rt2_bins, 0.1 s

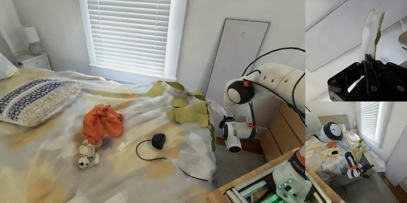R 587 -298 -79, 81 -58 -6, 28 48 -83, 5. Camera -68 646 712, 75 -35 -56, -40 -91 4

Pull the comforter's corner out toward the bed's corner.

0 129 129 126 131 127 128 255
